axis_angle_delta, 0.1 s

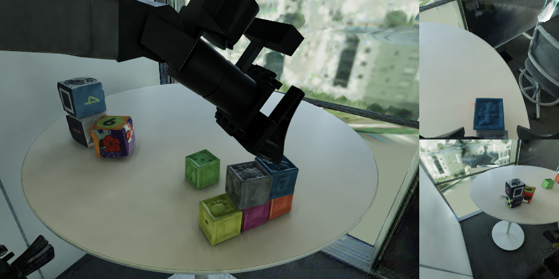R 510 -271 152, 67 -44 -60, -55 -83 0, 74. Camera 149 -409 374, 73 48 -49, 56 -83 2

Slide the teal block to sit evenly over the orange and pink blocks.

position: 0.5 -0.4 -1.0; rotation: 0.27 0.52 -0.81 1.0; gripper: 7.4
